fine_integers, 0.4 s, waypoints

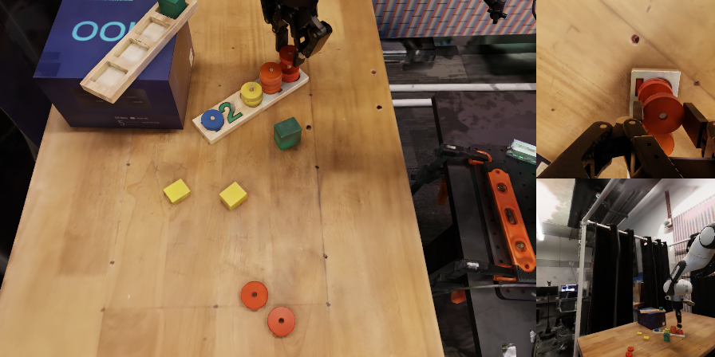R 536 -153 68, 0 0 -100, -71 71 0, 36. Camera 530 328 552, 4 -45 -89, -100 -9 0
53621,-15282,6759,11987,-29011,-34,3623

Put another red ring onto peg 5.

53722,-15341,5495,11970,-28981,-56,60
